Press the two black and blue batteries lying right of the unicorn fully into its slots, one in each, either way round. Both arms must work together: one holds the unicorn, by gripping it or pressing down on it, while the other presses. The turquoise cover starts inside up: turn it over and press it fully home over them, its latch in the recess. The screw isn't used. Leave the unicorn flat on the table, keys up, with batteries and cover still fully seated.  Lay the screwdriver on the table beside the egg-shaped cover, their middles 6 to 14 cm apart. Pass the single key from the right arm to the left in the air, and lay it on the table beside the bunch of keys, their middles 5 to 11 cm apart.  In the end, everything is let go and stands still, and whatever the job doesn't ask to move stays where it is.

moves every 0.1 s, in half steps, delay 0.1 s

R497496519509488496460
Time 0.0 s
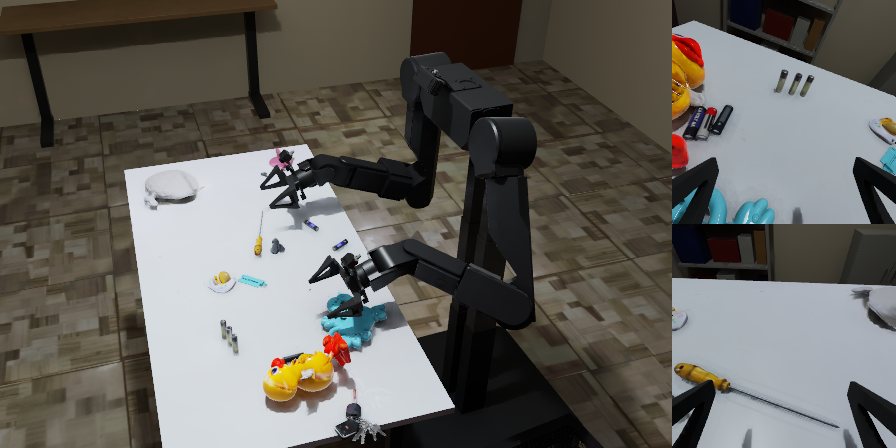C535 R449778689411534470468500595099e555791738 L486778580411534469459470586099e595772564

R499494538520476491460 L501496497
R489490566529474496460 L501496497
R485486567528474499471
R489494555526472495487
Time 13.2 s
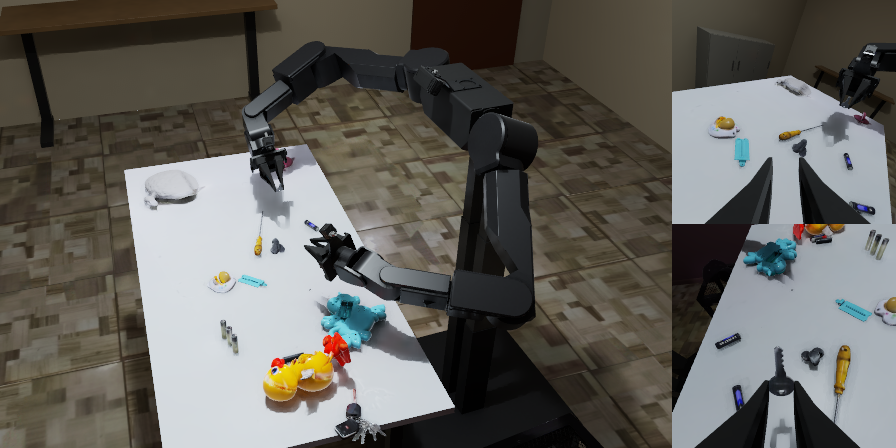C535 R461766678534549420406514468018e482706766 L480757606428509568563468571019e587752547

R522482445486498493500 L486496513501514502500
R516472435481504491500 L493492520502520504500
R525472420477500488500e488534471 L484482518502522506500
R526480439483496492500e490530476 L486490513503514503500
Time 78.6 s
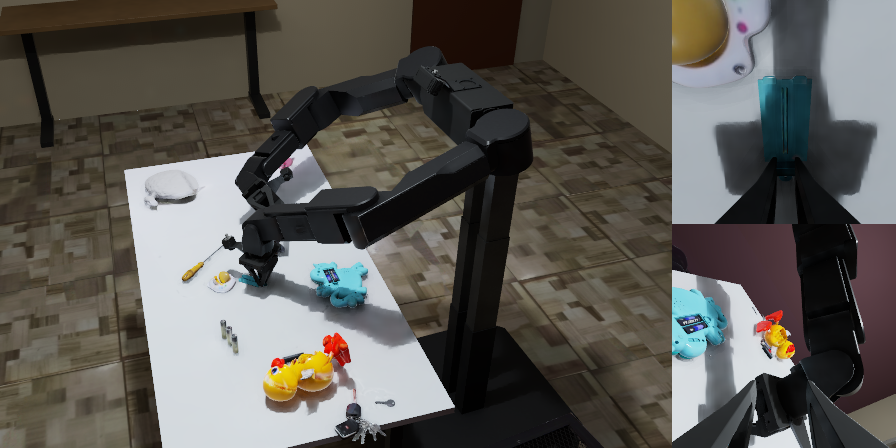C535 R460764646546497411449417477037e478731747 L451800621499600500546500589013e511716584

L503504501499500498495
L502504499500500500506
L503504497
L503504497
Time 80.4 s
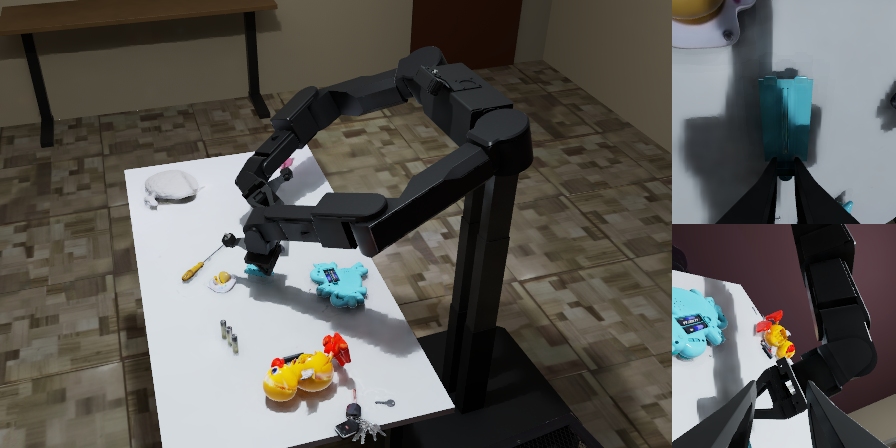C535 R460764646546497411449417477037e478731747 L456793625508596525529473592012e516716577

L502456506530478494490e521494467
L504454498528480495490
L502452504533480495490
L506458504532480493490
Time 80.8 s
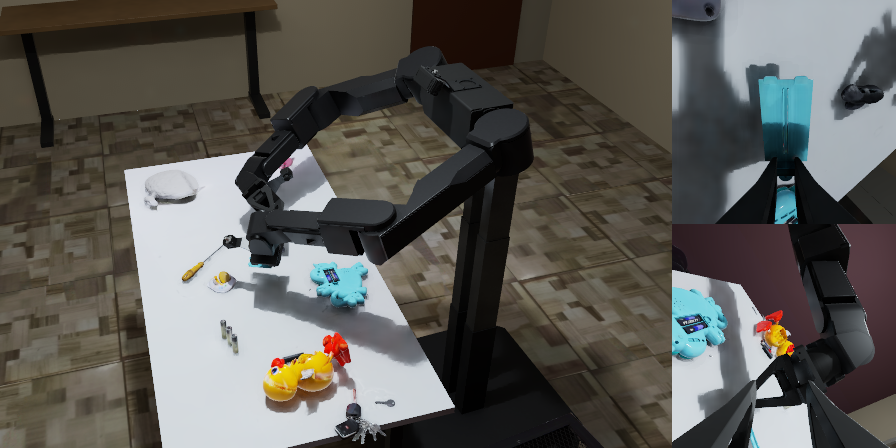C535 R460764646546497411449417477037e478731747 L459787627510588547513452587012e520718571

L506460504530478494490
L503456503531478496490
L506454504531480496490
L505456502530480494490
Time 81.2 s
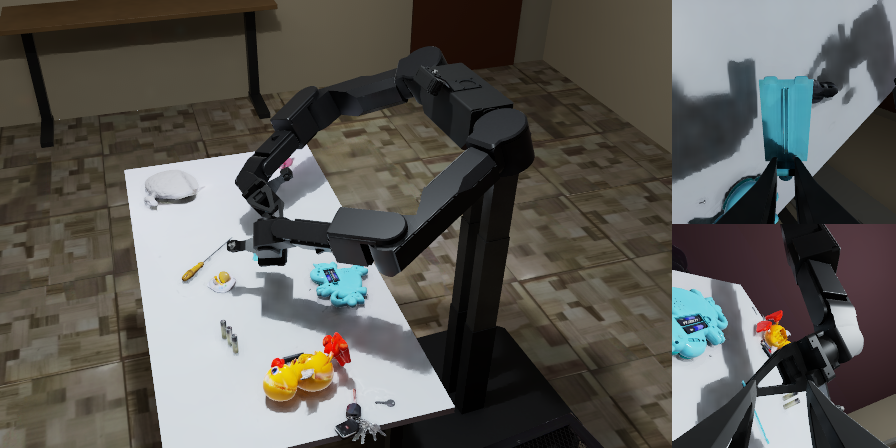C535 R460764646546497411449417477037e478731747 L461782630508575566496434575012e525723565

L506456504532480493490e544554475
L503456503531478496490e548566480
L507452510537476495490
L508452503533480495490
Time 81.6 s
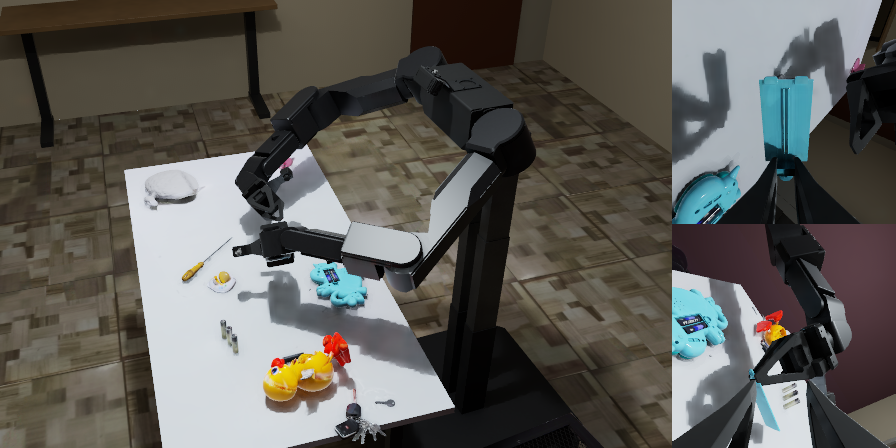C535 R460764646546497411449417477037e478731747 L464776632502558582480420557012e533733562

L502446499529480496490
L504452498529478496490e547564498
L507454501531478496490e551578507
L509450511539478494490
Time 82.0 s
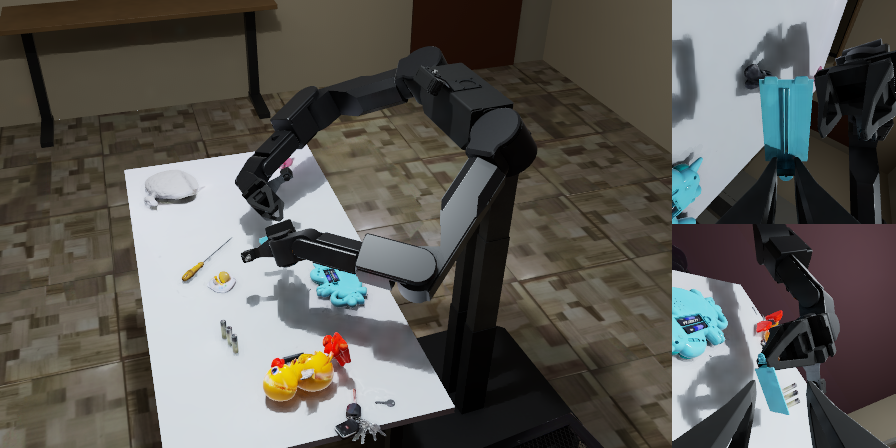C535 R460764646546497411449417477037e478731747 L466770632492540591467413536012e541742560

L507450512531482496490
L504444509530480498490e540566527
R493498505486494504505 L507446510533480497490e543584545
R487496510475486506505 L509448520536480498490
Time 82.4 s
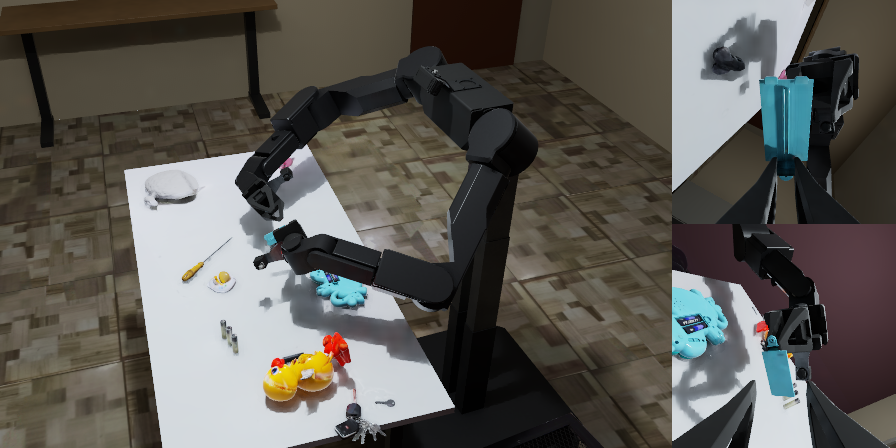C535 R460763646547495412450416478038e478732747 L469765633480521596456411510012e551756563

R490504491486494502500 L504458516526486500490
R499506477 L502464506517490504490
R511496480 L498474501510492504490e511538541
R516492482 L500476504510494504490e509540546
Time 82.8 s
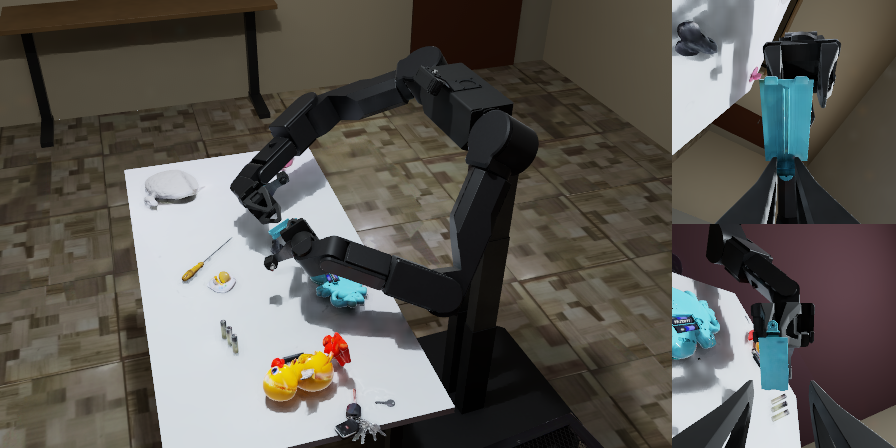C535 R459764644550489414453414483041e478734743 L471762636472509596452412494012e557768571

R516492482496496502500 L498474510512494503490
R517492484 L499476503508496503490
R513494484 L496478495506496504490
R513494486 L497480499508496503490e502528545
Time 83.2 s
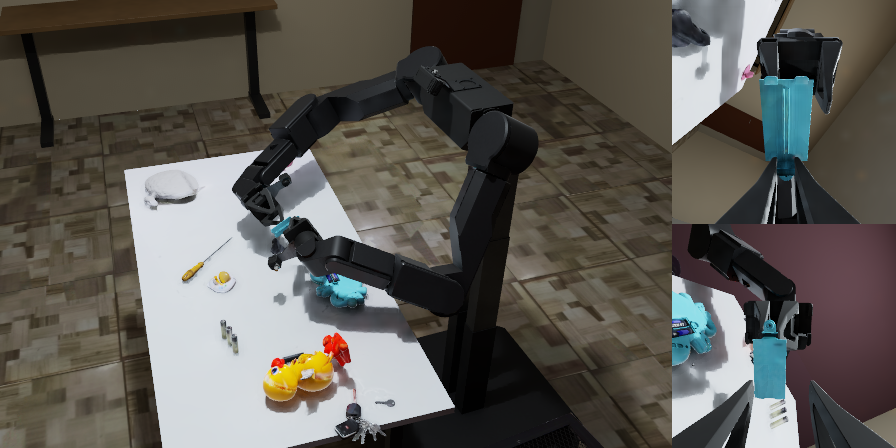C535 R461763641551488415453413484041e477735741 L472761637469503595452413488012e559773577

R513494486 L498480501507496501490e500534556
R511494491 L495470509510496504490
R509496496 L494476501503498507490
R504498500 L492482491501498506490
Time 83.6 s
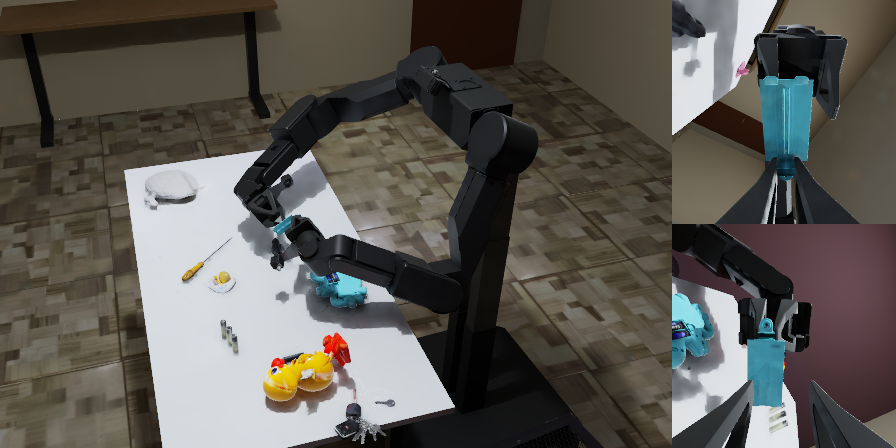C535 R462763639551488415453413484041e477735740 L473761638469500595451414484012e560778584

R504498500 L492486491
R504498500 L492486492
R504498500 L492488492
R504498500 L496490495
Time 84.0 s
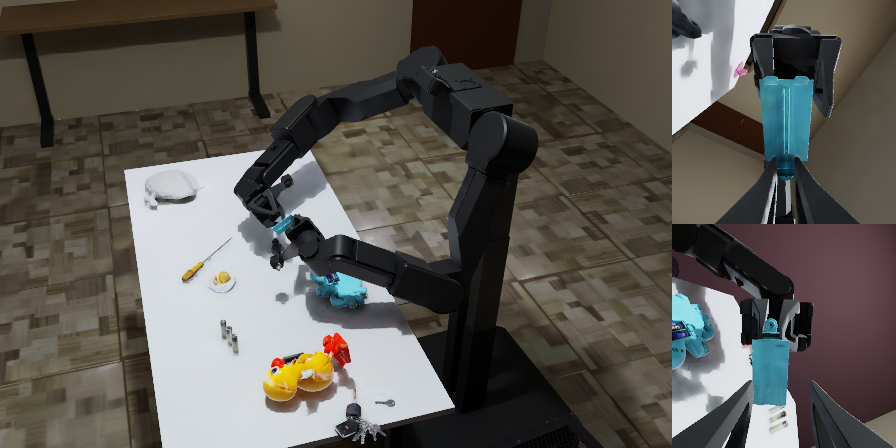C535 R463762639551488415453413484041e477735740 L472760638468500595452414483012e560778584

L495492498
L497494497
hold
hold
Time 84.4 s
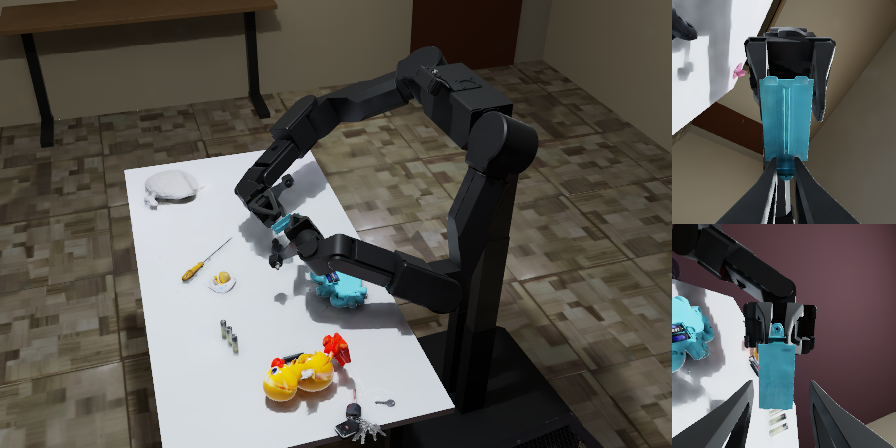C535 R463762639552488415453413484041e477735740 L472759637468500595452414484012e559777584

hold
R503504497499498498500
R509508492498494496500
R508510492
R507506486
R508504488
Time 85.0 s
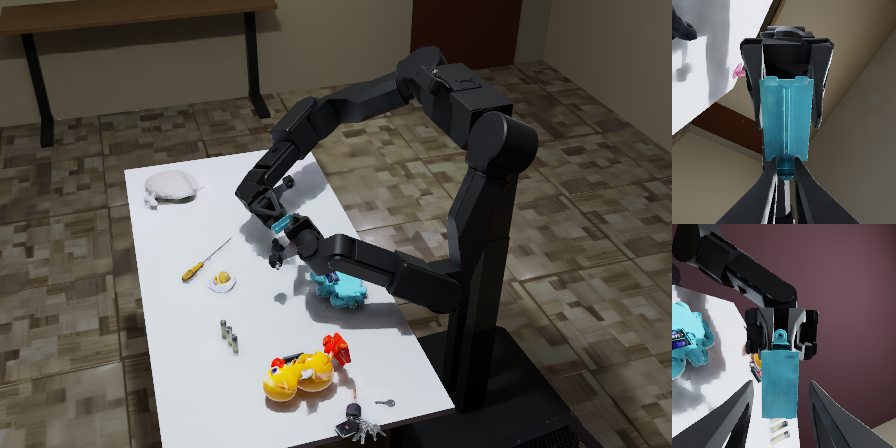C535 R465762638554486417453413484041e477736739 L472759637468500595453414483012e559777584

R508502488
R512500486
R515498483
R515498485
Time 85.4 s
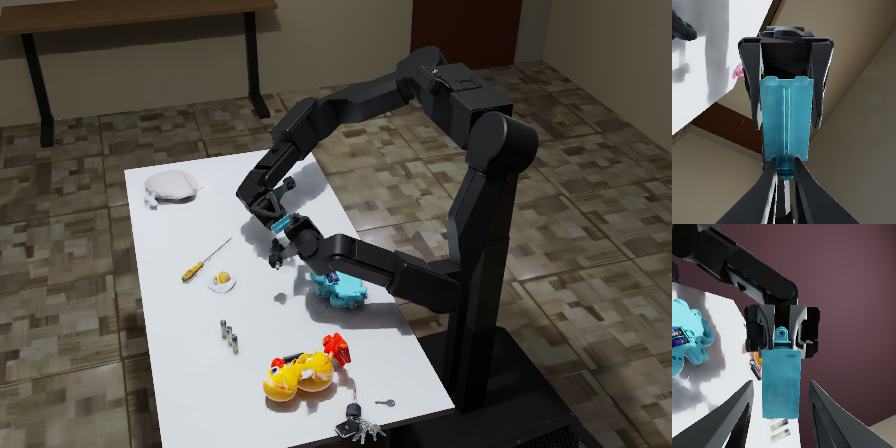C535 R465763637553487416453413484041e477736739 L472759637468500595453414483012e559777584

R511500489
R506502493
R504502494
R504502494
R504502494
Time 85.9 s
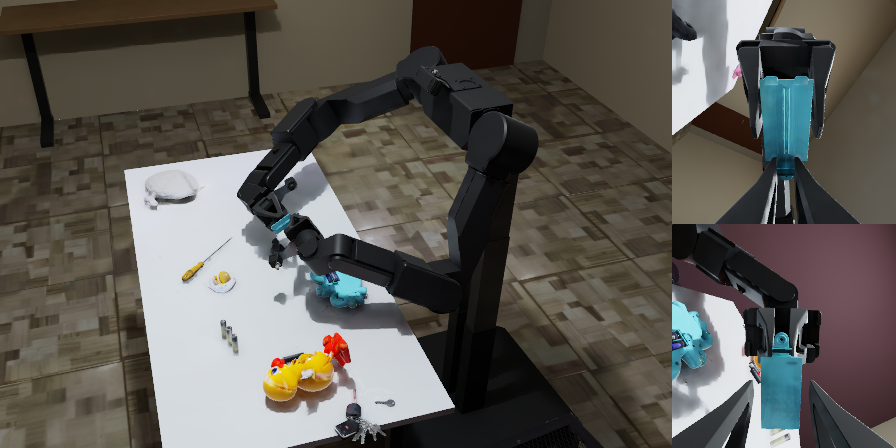C535 R466762636553487416453413484041e477736738 L472759637468500595453414483012e559777584

R503502497499500498493
R502502499499500498493
R500502500500500500486
R498500501500500500489
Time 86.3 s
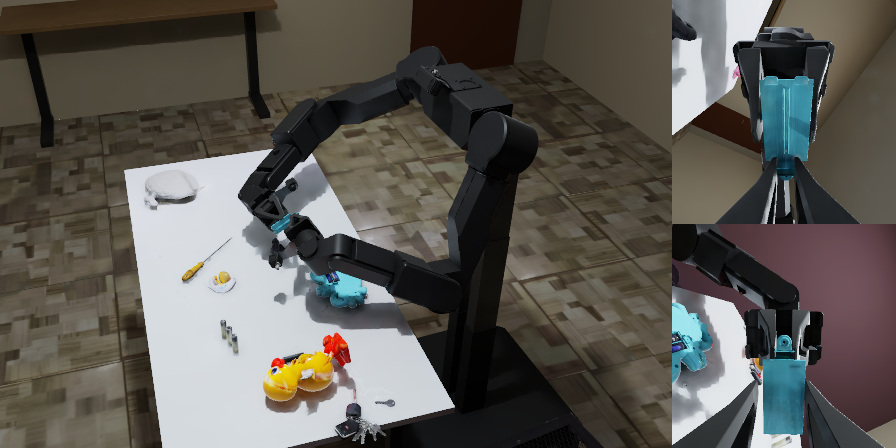C535 R467763635554486417452414484032e477737738 L472759637468500595453414484012e559777584

R500498500500500500493
hold
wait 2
R498500501502500499506
hold
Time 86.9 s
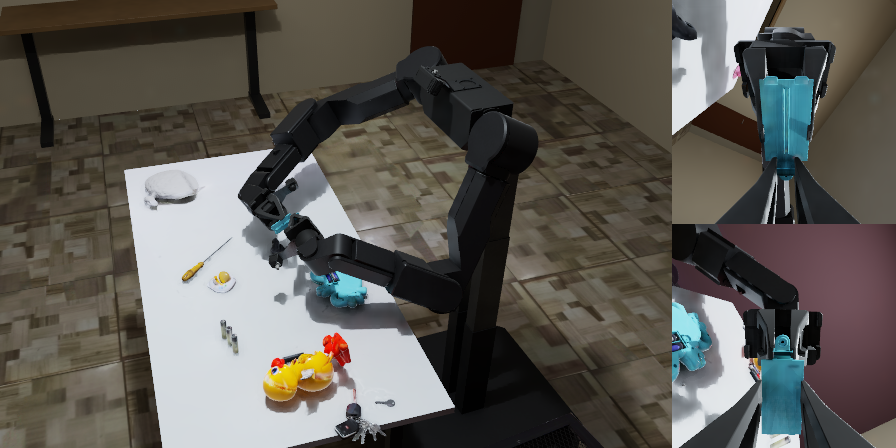C535 R467762635554486417452414484028e477737738 L472759637468500595452414484012e559777584

hold
hold
L500500500500498500514
L500500500500498500513
L500500500500500500511
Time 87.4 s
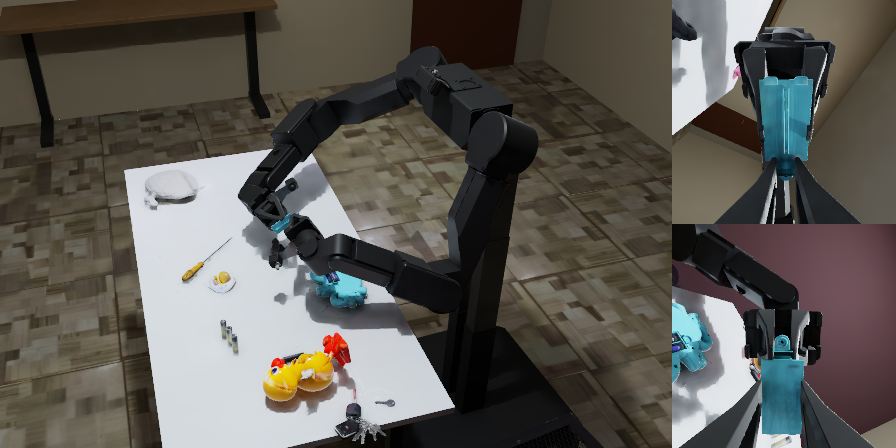C535 R467763635554486417452414483028e477737738 L472759637467500595453414483018e559777584

R498496501
R498496501
R496496500
R496496502
L513502475496500502500
L523504447493500505500
L522506445493498505500
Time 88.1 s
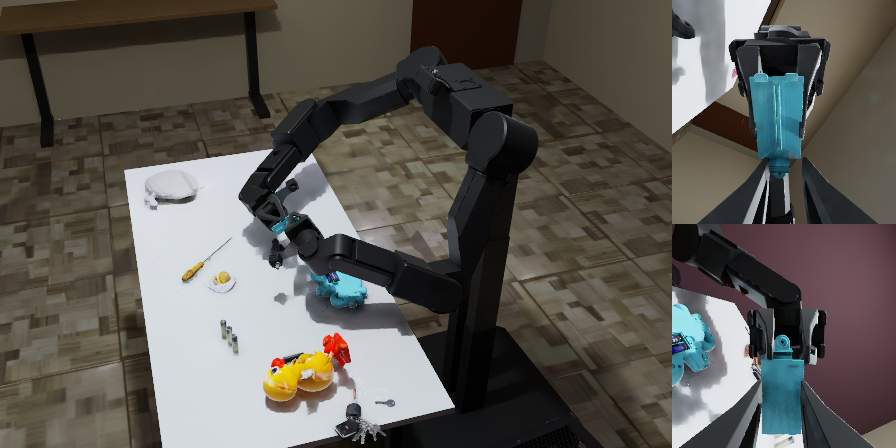C535 R467763635554487417452414483028e477737738 L473758636469499595454413484024e560777583

L520518459482498510475e526504489
L526524489475502517475e525508498
R490506517502502499500 L529514501476502521488
R479510537506504499500 L530518498470504521500
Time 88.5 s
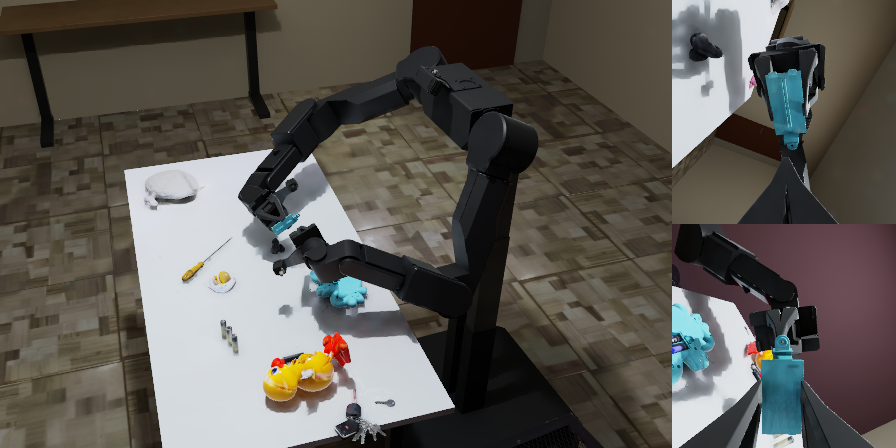C535 R467763635554486417452414483028e477736738 L476761628466509594464407496000e565777578

R488514527520512496500 L533526490468504522500
R502516510533518495500 L532530489467502520500
R533510495530514494500 L534530494469502520500
R539500484528510495500 L534526494467504520500e537480458
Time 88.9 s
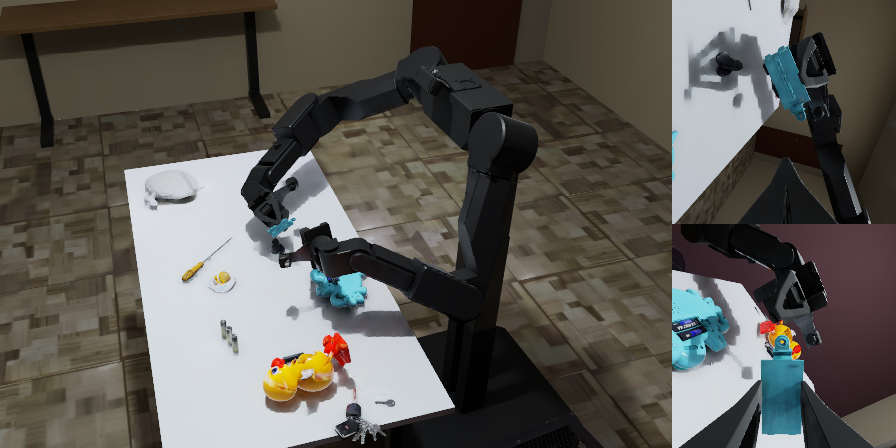C535 R465768638543499410446420474028e478735744 L480764627464523591481403517000e570775573

R536498487531512496500 L534526492467504520500e537478458
R528500490531514496500 L534528488465504519500
R531500491529512496500 L532526493469502520500
R530504489531512496500 L535526496469504520500
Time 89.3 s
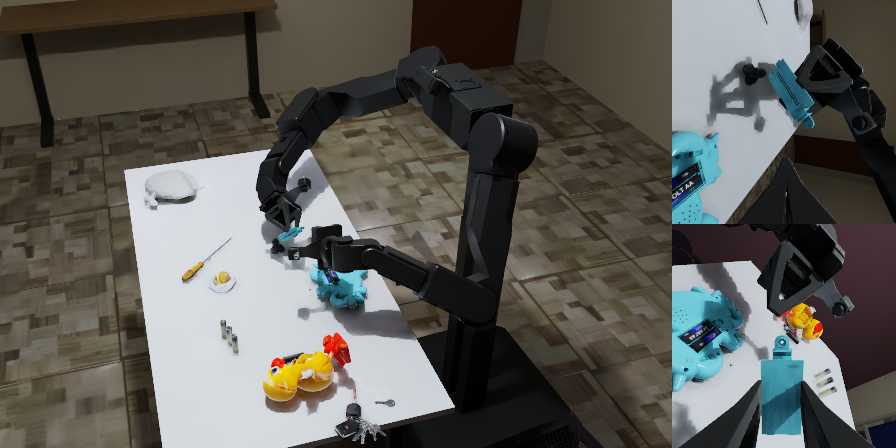C535 R471771634533519408438431463028e478732747 L484767624459537584497408539000e576772567

R530502489531512496500 L534526494469504520500
R528502488529514496500 L534526494469504520500
R529502488529514496500 L534526494471504519500
R532504484530512494500 L536526493469504520500
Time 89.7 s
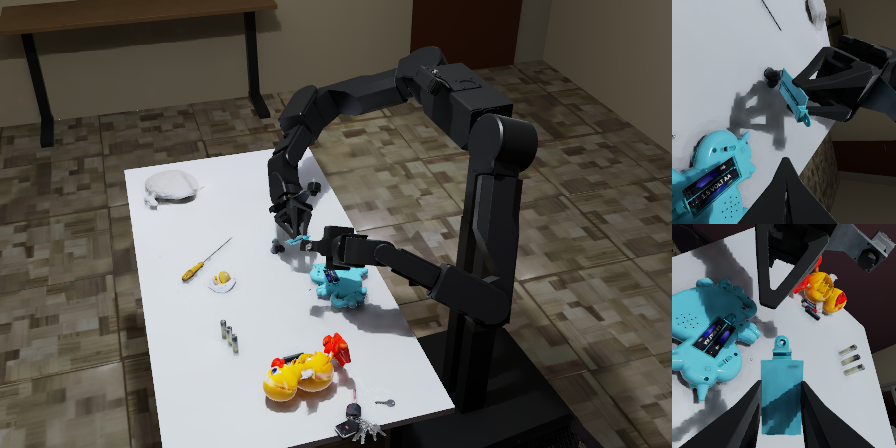C535 R475774632523540411429444457028e477730746 L489771622452547575512420558000e582769563

R531502480530512494500 L536526493469504520500
R535502474529512496500e492506466 L535524496471504519500
R540502472528510495500e493510462 L534526494470504517500
R539502475527512493500 L534526494468504518500
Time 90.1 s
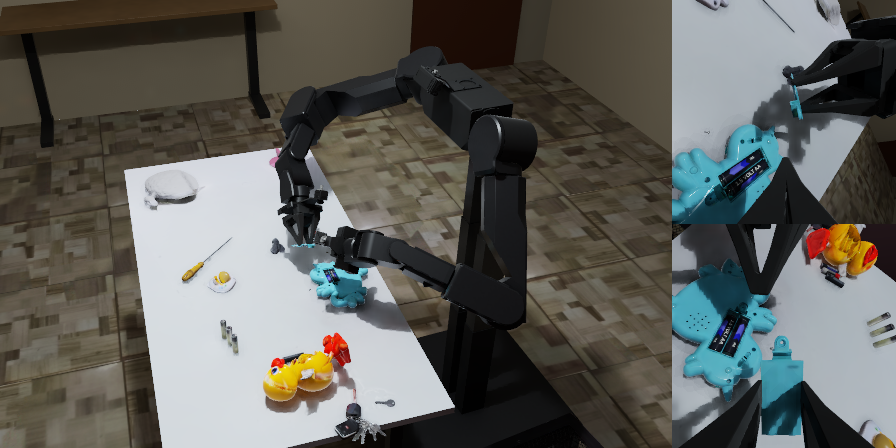C535 R479778631514561422421459454028e476730742 L493775620444554563525438574000e589767559

R535504474528512495500 L536524493469504520500
R537506475530512494500 L538524497471504519500
R535504474531512496500 L538528497470504517500
R537502474528510495500 L536526498471504519500
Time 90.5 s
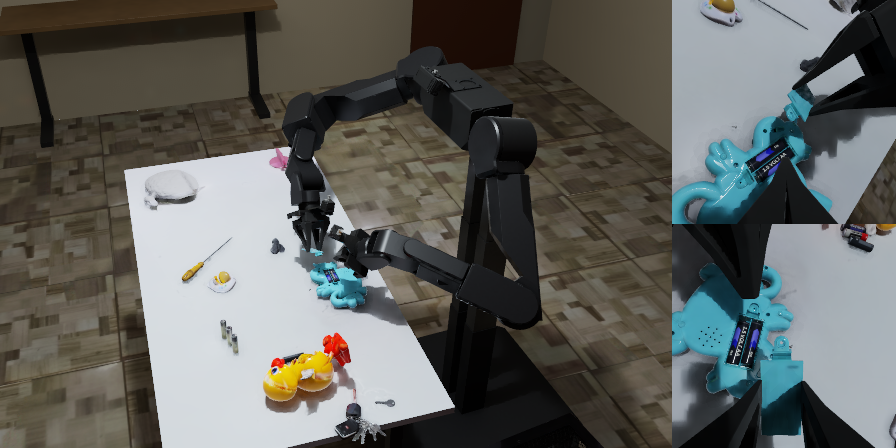C535 R484780628509577437413475457028e475731734 L497778617435556551534462586000e596764557

R536504476528510495500 L533526497471504519500
R532508478531512496500 L533530497470504517500
R523500482516506497500 L525522502483504507500
R520500481514504496500 L523522503487504505500
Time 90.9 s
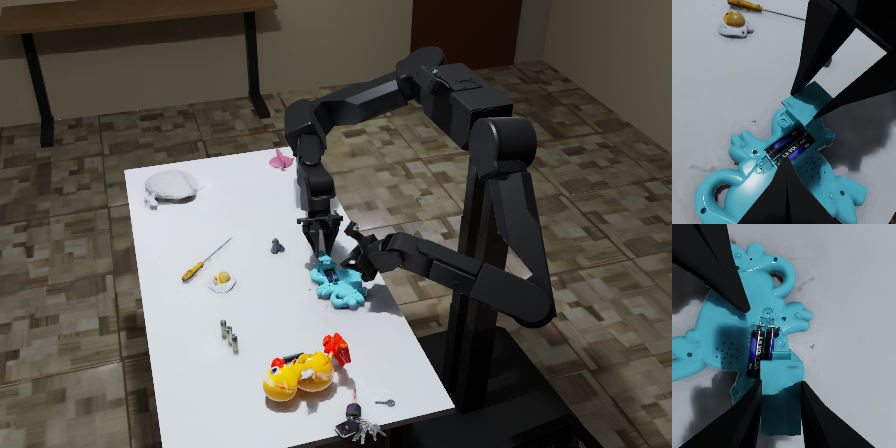C535 R490782625507588454408488462028e473731724 L501781616426555539538486591000e602762555

R512506488520510496500 L518518497483502511500
R516504482519508498500 L525528498483502507500
R514500481509504501500 L520522502490502502500
R506502489509504501500 L512512503
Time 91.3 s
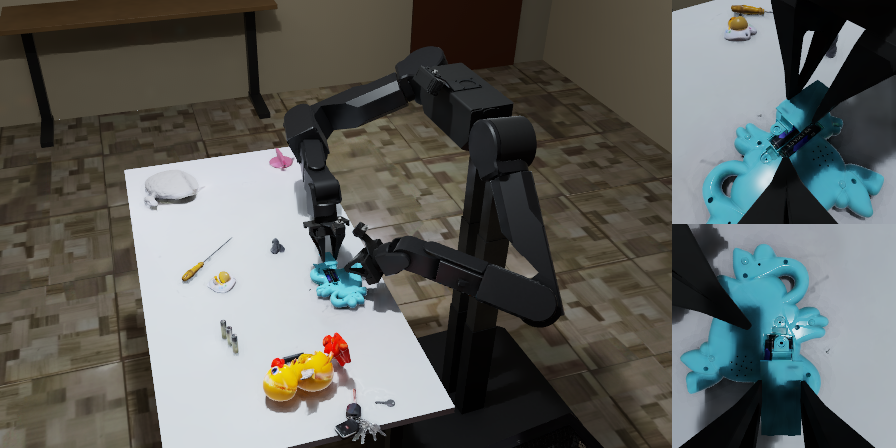C535 R494783623508593464406495466028e473731717 L503784615422553534540499592000e605761555

R502506495513508499500 L509506501
R510506487514506496500 L509508501
R513504484514506498500 L509508501
R505502487511506500500e493472464 L509508501
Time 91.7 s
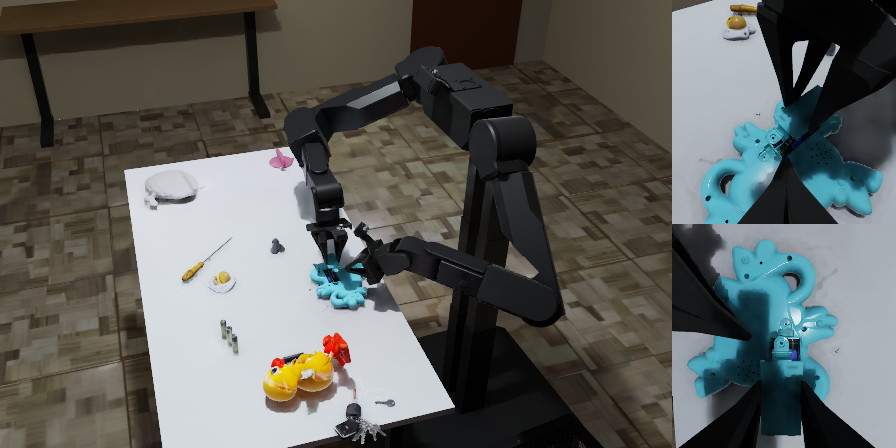C535 R495785623508596472404500471028e473731713 L504784615422553534540500592000e605761555

R502498490e492470477 L506506499
R490496498 L503504501
R497500497
R496500495
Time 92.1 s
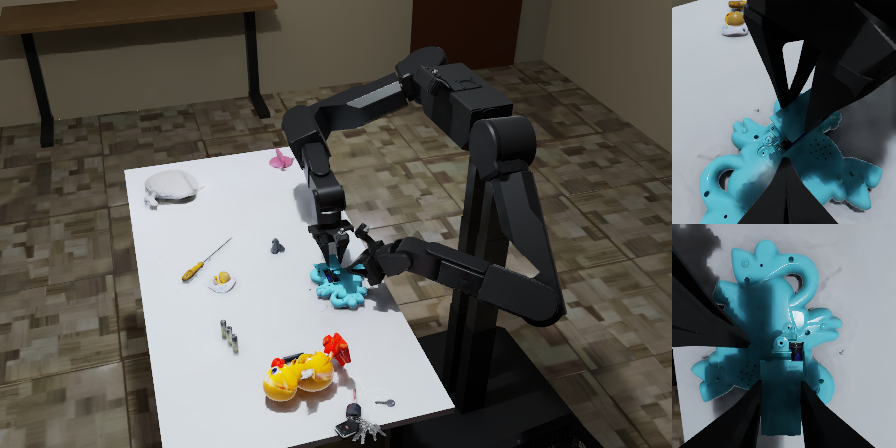C535 R496785622508597476404501472028e472728709 L504785615423554534540500592000e606761555

R496500495
R498500496
R501498497
R501498497
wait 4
R501504497 L502514495
R501510493 L502530488
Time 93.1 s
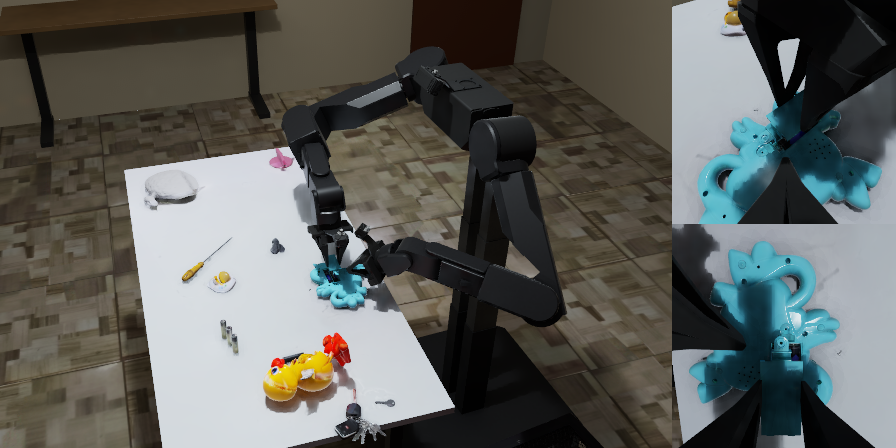C535 R496785621508597476404501472028e472728709 L504785616423553535540499591000e606761555

R499514494 L505540485
R497514497e497486488 L502542480496498495500
R496514502e497484493 L499530487
R495510504 L499522492
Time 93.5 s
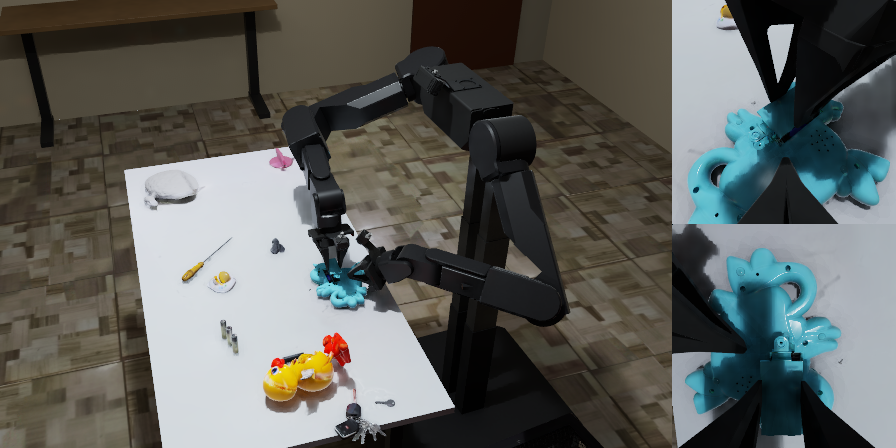C535 R496787620508597475404500472028e472728707 L505789615423553535541499591000e607761555

R498508501 L501522491
R500510500 L505522491
R501512502 L507526491
R503514501 L507526491
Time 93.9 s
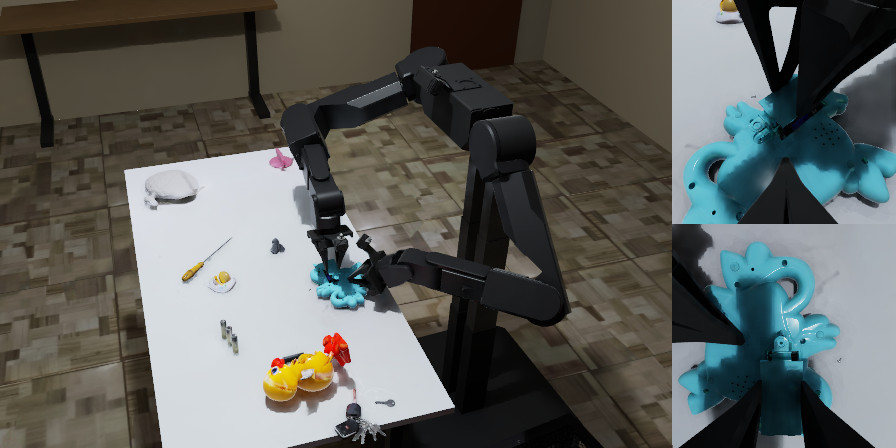C535 R495788620507597475404500472028e472726707 L505792615422552535541499591000e607761555

R503512501e499494494 L509530490
R503508501e498492494 L513536490497498493500
R502506504 L515542489497498493500
L517546489498498490500
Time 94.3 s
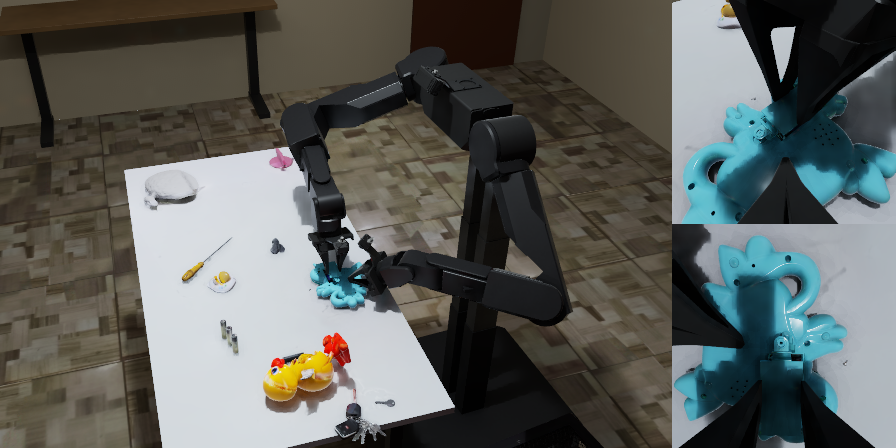C535 R496790620507597476404500472028e472726706 L505792615421550536541500591000e608761556

L517548489497498488500
L519552488497498488500
L521558487497498488500
L521558487496498486500
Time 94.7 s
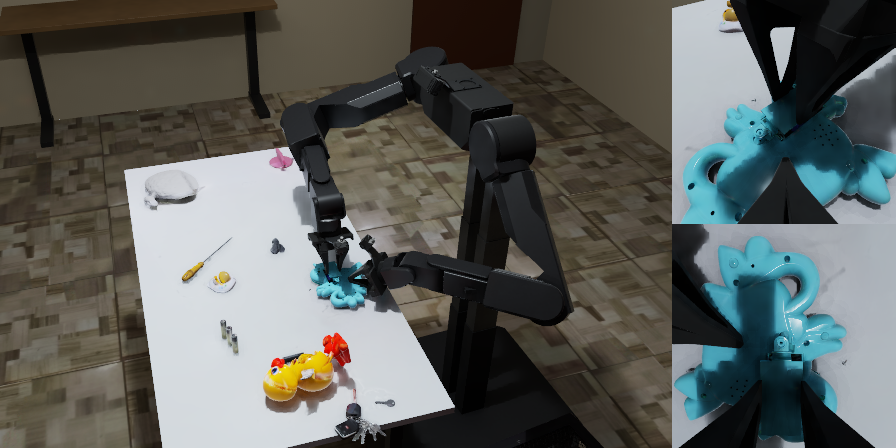C535 R495790620507597476404500472028e472726706 L505792615420547536541500591000e609761556

L521558487496498484500
L521558487496498484500
L521558487496498484500
L521558487495498483500
L521558487495498483500
L521558487496498484500
L521558487496498484500
L521558487497498482500
R498500501 L521558487497498482500
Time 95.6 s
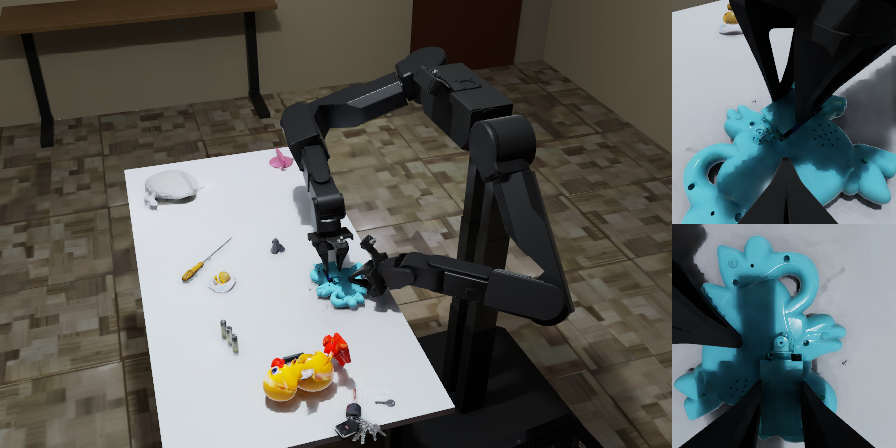C535 R495790620507597476404501472028e472726706 L505792615419547536541501591000e609761556

R497500499 L521556487496498484500
R497506499 L521558487496498484500
R500512500 L521558487495498483500
R503514501 L521558487497498482500
R503512501 L521558487497498482500
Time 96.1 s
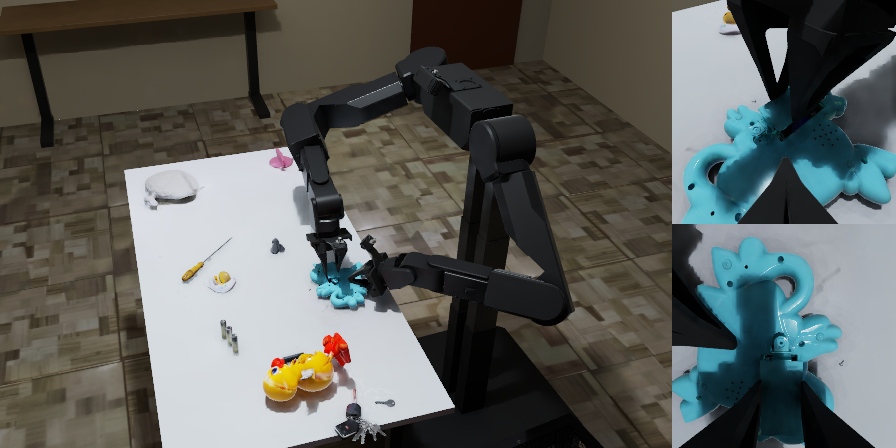C535 R495790620507597475404501473028e472726706 L505792615419547536541501591000e609761556

R501514502 L521558487495498483500
R501516502 L521558487496498484500
R502516506 L521556487496498484500
R504516509 L521558487497498482500
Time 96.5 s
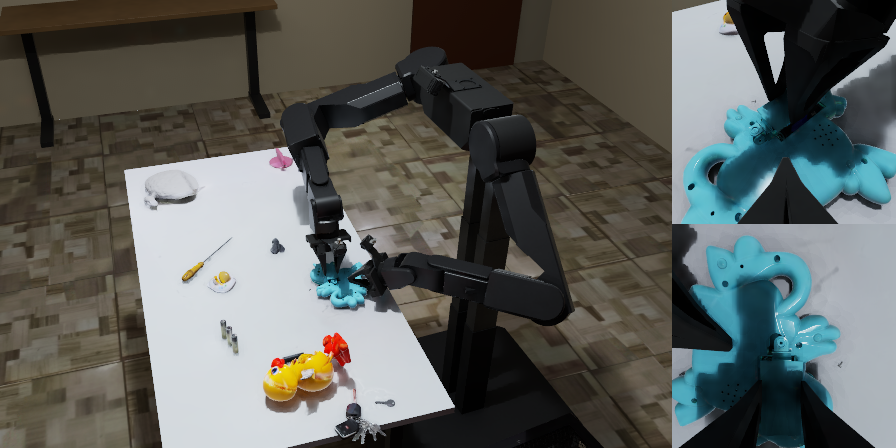C535 R494791620507597475404500473028e472726706 L505792615419547536541501591000e609761556

R503514507 L521558487497498482500
R503512507 L521558487495498483500
R501510508 L521556487496498484500
R501510508 L521556487496498484500
R501510508 L521558487497498482500
R501510508 L521558487497498482500
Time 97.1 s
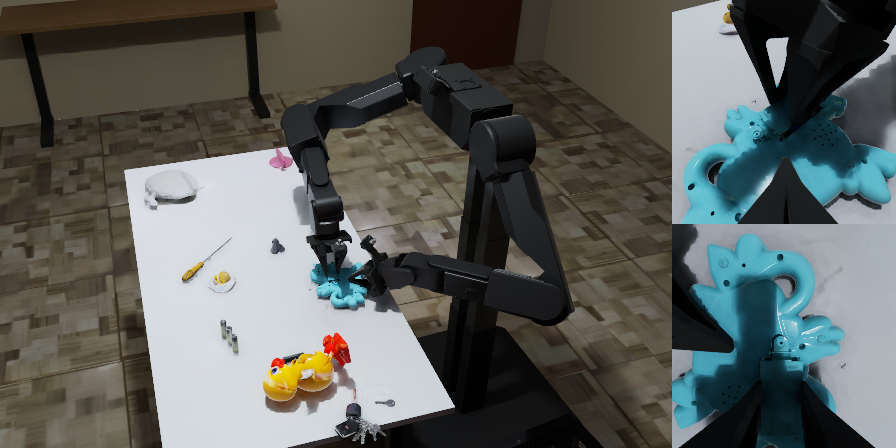C535 R495792620507596475404500473028e472726706 L505792615419547536541501591000e609761556

R501508506 L521558487495498483500
R504508505 L521558487495498483500
R504508505 L521558487496498484500
R502500499 L521558487496498484500
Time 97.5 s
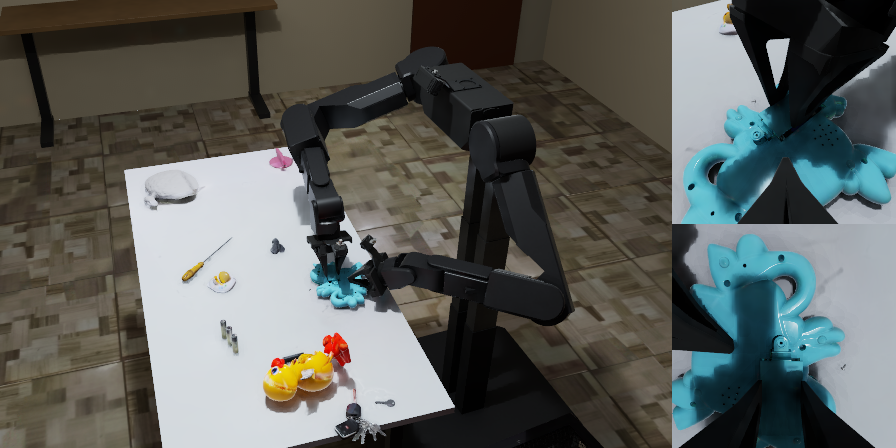C535 R495792620507596474404499472028e472726706 L505792615419547536541501591000e609761556

R499492494 L521558487497498482500
R498494494502500499515 L521558487497498482500
R496494495501502502515 L521558487495498483500
R498494494500502500510 L521556487496498484500
R501492493 L521556487496498484500
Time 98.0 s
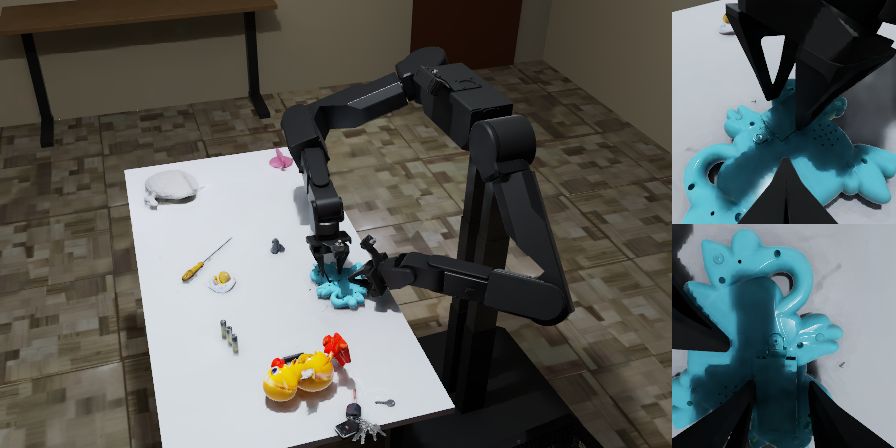C535 R494792620506597476404499473040e472726706 L505792615419547536541501591000e609761556

R501492493 L521558487497498482500
R501492493 L521558487497498482500
R500470496 L521558487496498484500
R500450500 L521558487496498484500
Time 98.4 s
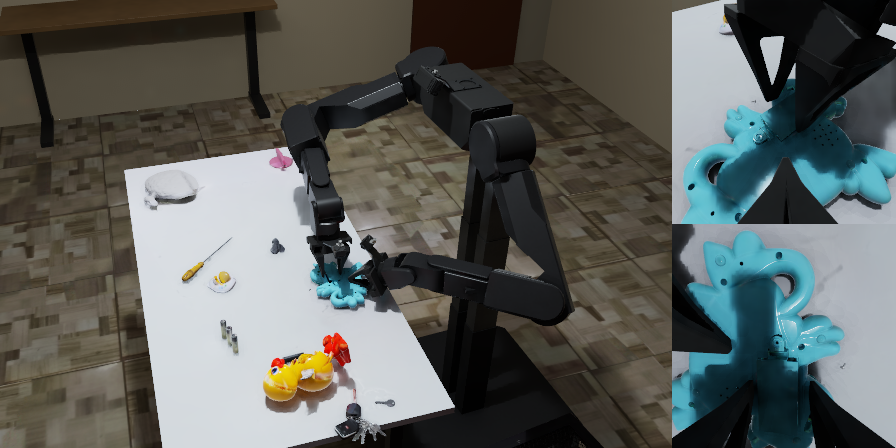C535 R495792620507597476404500473041e472726706 L505792615419547536541501591000e609761556

R497460499496498502470 L521558487495498483500
R494470496494498502470 L521558487497498482500
R494488501498500501482 L521558487497498482500
R494492501 L521558487495498483500
